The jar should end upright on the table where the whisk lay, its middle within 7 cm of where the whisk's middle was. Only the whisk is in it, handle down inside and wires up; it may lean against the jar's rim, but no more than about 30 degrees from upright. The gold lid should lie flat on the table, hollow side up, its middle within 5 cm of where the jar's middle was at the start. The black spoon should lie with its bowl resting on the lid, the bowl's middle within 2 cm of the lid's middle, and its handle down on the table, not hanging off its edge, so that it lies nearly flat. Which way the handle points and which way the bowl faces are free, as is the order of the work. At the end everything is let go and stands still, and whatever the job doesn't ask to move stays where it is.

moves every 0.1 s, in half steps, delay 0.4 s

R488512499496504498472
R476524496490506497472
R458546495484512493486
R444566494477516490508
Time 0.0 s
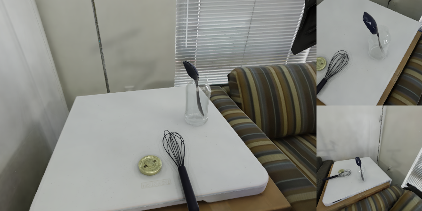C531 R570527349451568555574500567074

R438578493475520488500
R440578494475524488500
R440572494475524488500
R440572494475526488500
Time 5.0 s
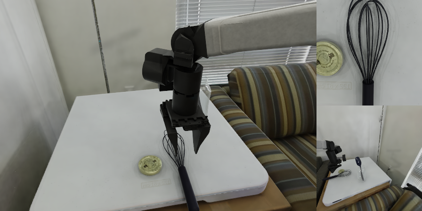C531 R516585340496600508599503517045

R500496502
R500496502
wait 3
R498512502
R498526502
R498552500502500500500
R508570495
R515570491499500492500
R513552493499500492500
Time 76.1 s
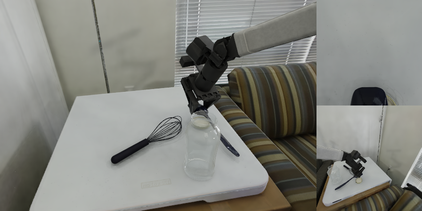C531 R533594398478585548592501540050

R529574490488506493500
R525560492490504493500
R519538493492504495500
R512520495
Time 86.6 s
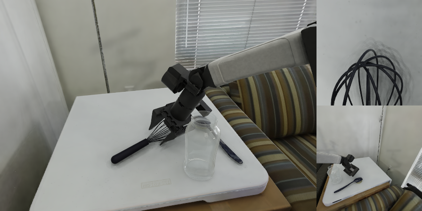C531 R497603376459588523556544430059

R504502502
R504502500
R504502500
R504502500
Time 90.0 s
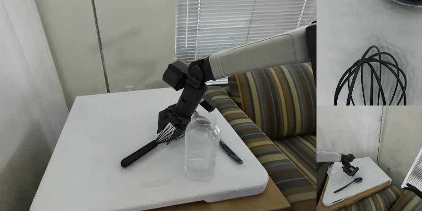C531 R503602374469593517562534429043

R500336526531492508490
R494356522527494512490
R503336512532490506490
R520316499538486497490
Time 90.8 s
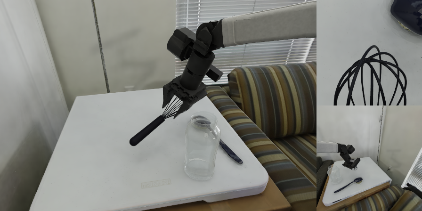C531 R509581380474592530570539440043

R514350473534486495490
R512322471542484497490
R514354479532490500490
R526348470537488493490
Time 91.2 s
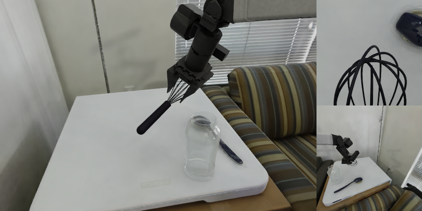C531 R512568380478590538575540448043

R531342462541486487490
R524358468537488493490
R519338465542486495490
R527334460545486491490
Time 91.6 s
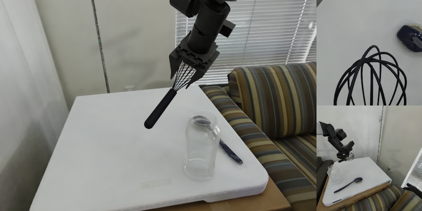C531 R514554375482586548582540459043

R526358470538490495490
R527354466540490495490
R533358460543490489490
R540356453547490483490
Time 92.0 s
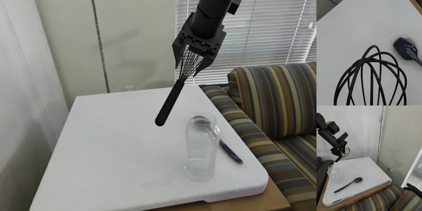C531 R518544369488581557589534470043

R536358448551488482490
R538364451551490482490
R543386459552492478490
R546416469548496475490
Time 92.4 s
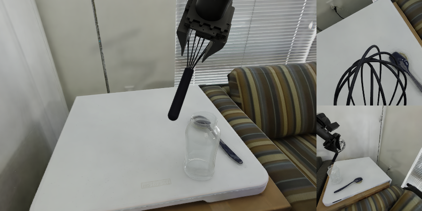C531 R520533363493573568595527481043

R541440483536498481490
R537456489529500482490
R533458490527500486490
R531456486527500490490
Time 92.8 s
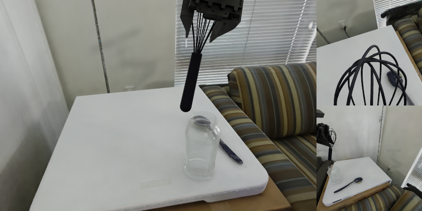C531 R521522355494559581598519493043

R529452484525498492490
R529452486523498494490
R529456488520500495490
R529454490516500497490
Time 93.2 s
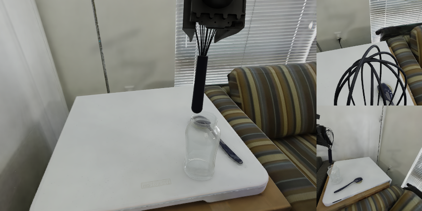C531 R523523353500546589600505497043

R527452490512500503490
R525448492510500507490
R523446492507498509490
R521446490507498509490
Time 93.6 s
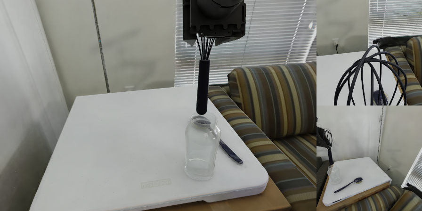C531 R523524352502539592600499499043

R523448490505498508490
R519452491505500508490
R512464495504500506490
R506482496
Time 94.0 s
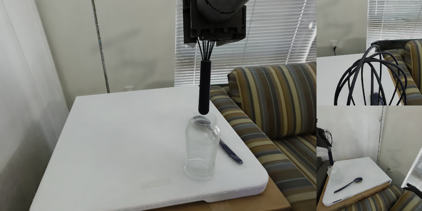C531 R524524352503536593600496499043

hold
R498504498
hold
hold
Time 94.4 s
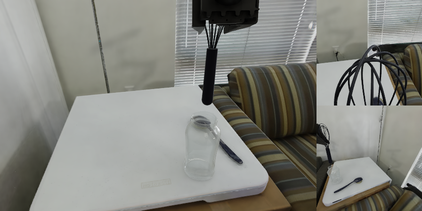C531 R526518351501534594600500499043

hold
hold
hold
hold
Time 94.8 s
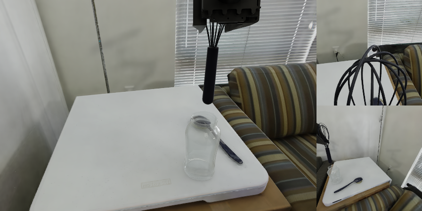C531 R527518351501534594600499499043

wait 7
R496508502
R496514502
R496530502
R496546502500500500490
R502562498
R506562496
R508564495
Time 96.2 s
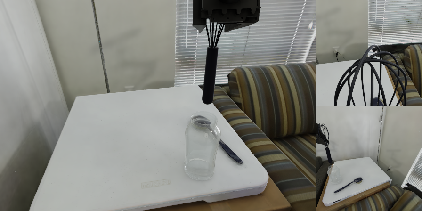C531 R526517351501534594600500499043

R508566495
R511570493
R513572493
R513550493
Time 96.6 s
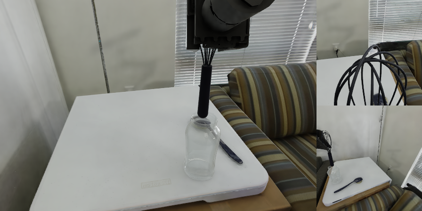C531 R525527351501534594600500499043

R513552493
R508556495
R512556495
R512556495
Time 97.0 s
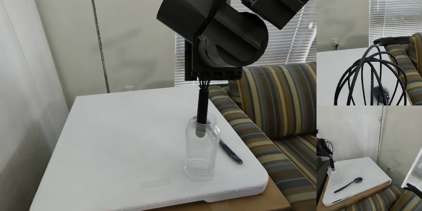C531 R525542351501534594600499499043

R510554497
R510558497
R512558497500502494490
R512556499501502492490
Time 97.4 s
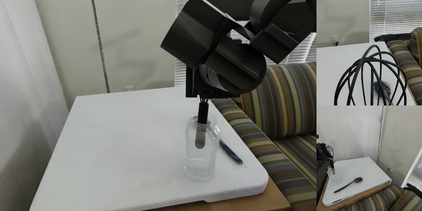C531 R525549350500534594600501500043

R512554499501502492490
R512552499501502492490
R512550499501502492490
R514546499501502492490
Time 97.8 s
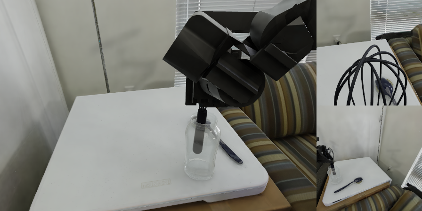C531 R524553349499533594600503500043

R514546499501502492490
R514544499501502492490
R514540499501502492490
R514536499501502492490
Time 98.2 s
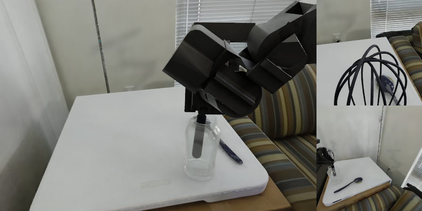C531 R524556349499533594600503500043

R514534499501502492490
R514532499501502492490
R514532499501502492490
R512526499500502494490
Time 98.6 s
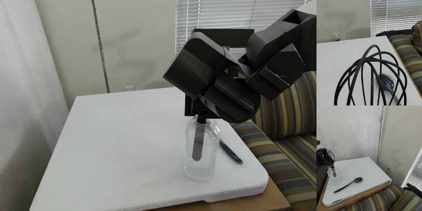C531 R524558349499533594600503500043

R506514500
hold
hold
hold
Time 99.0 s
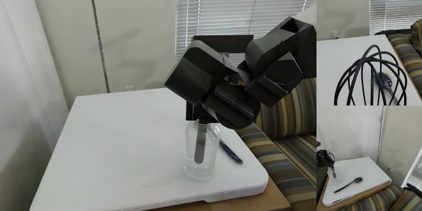C531 R526561349500534594600501500043

hold
hold
R500500500500500500533
R500498500500500500533
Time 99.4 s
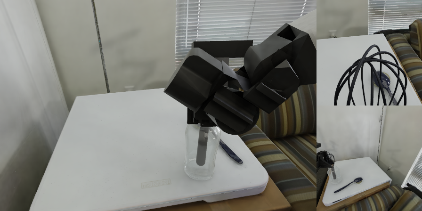C531 R526562349501533594600500499043

R500500500500500500531
R500500500500498500510
hold
hold
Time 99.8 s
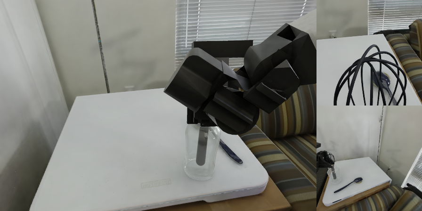C531 R526562349501533594600500499054

hold
R501494488
R499490480
R497478458
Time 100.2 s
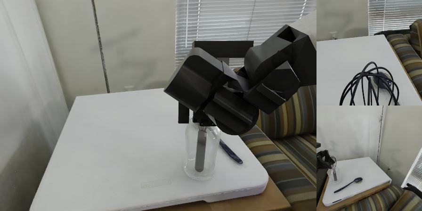C531 R526562349501532595600502499075

R492460445499502508500
R481436436501504516500
R467418435504506528500
R464418439506506533500
